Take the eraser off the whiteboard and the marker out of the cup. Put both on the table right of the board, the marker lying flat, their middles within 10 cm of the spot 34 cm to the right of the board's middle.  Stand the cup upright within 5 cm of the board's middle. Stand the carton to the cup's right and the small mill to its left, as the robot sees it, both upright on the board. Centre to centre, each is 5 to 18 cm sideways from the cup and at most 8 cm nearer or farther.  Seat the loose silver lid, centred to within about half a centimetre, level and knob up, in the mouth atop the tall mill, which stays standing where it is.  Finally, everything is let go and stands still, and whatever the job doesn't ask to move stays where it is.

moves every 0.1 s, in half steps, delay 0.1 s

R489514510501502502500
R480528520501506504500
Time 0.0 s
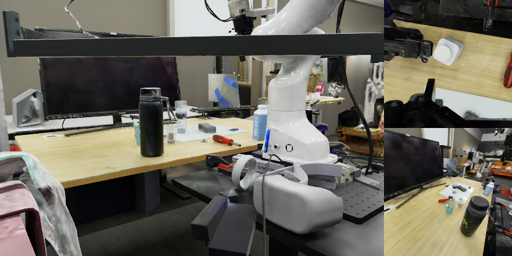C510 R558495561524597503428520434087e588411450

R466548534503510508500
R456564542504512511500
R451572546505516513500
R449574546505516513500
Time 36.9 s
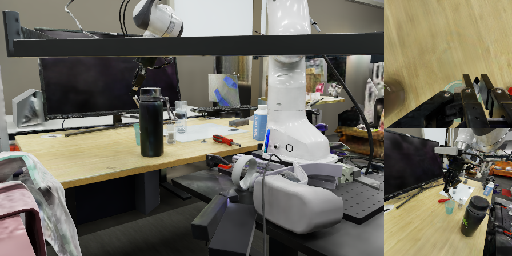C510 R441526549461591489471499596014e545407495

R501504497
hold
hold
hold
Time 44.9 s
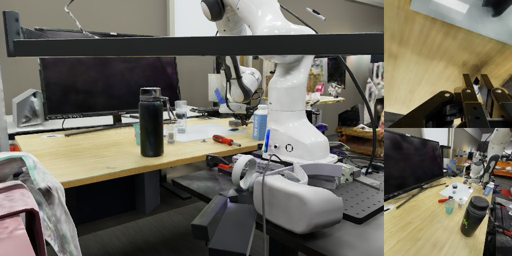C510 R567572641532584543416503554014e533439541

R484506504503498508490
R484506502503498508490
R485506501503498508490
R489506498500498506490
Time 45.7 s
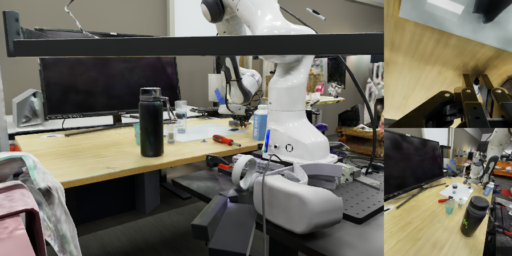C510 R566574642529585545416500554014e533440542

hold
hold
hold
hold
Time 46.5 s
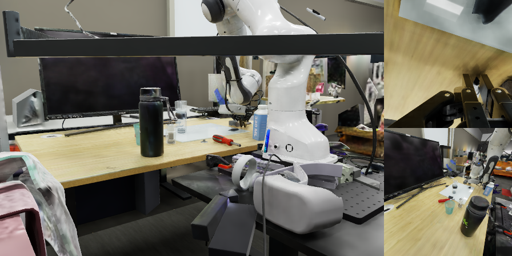C510 R565574642528585545415500553014e534440542

hold
R503498497
R503498497
R503500497
R503500497
R503500497500502500514
R501500497500500500513
R501500497500500500513
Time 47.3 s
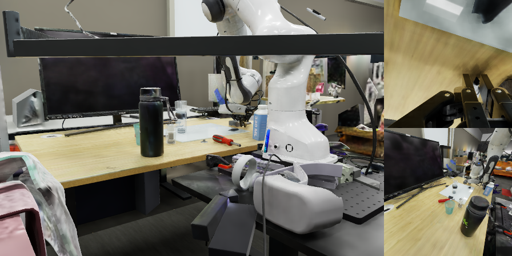C510 R565573641528585545416500554021e534440542

R500500500500500500505
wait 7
R495488493
R491474486
R487452475498502501514
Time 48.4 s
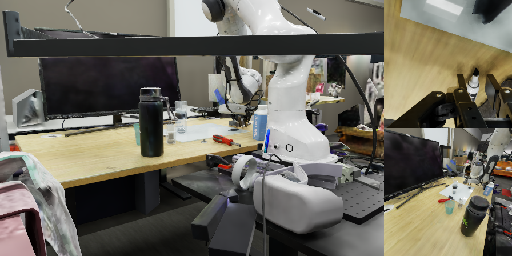C510 R565573641528585545416499554027e535438540

R484432463496502501514
R485420448494504502527
R489416434492506503517
R490420421491506505530
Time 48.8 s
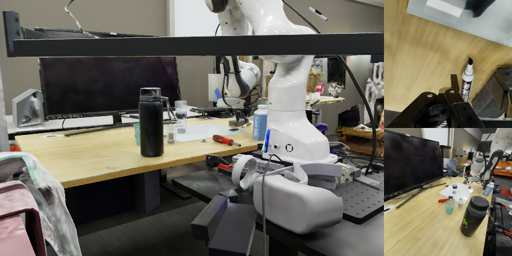C510 R563564637527586543416499555048e538430534

R491426412489506506522
R494432408489506506528
R496434408489506506518
R498436407490506508516
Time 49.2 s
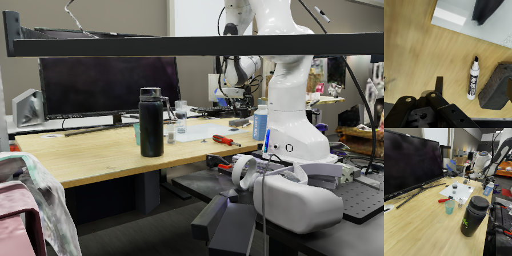C510 R561554626526589537419500558077e545418524

R499436409490508508510
R503436409488508509500
R506436411489508510500
R508436412491508512500
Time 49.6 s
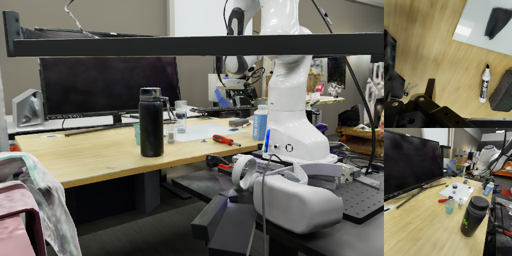C510 R561546613525592530421501561087e556410512

R510436411491508512500
R513438412493510511500
R513438414494512513500
R518440417494512513500
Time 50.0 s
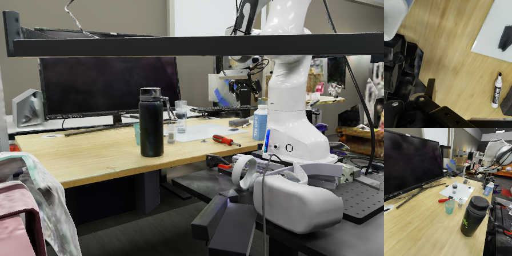C510 R563539600522595523422503562087e573405499

R525442418497514514500
R531444421497514514500
R531446423498512511500
R523458447499510509500
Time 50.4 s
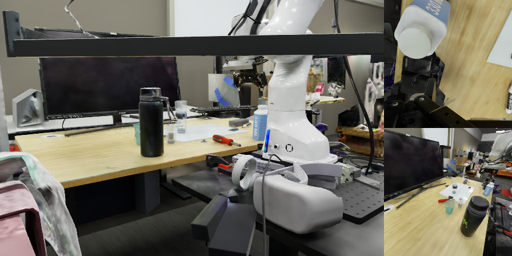C510 R566532588518597517425502566087e589405485

R523464453501508508500
R523472459502506506500
R527476463501506504500
R525480470501506502500
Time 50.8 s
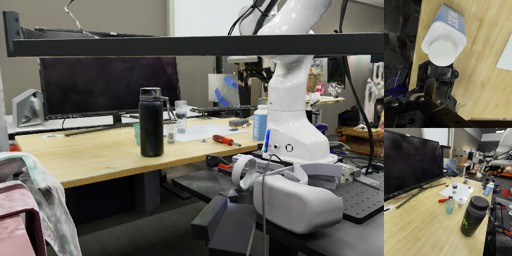C510 R569527580515598515426501567087e599408474

R523490477501506502500
R522498484503506501500
R521504488502506499500
R523508492502506499500
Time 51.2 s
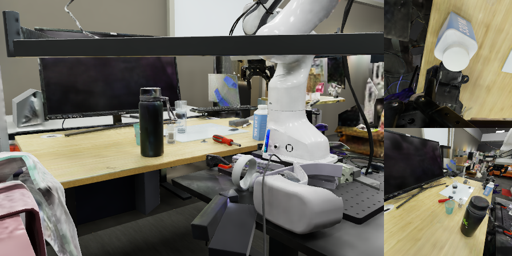C510 R570527576513598514426500568087e602411468

R523508494502506499500
R523508494502506499500
R522506496502506499500
R520504501504506499500e515508494
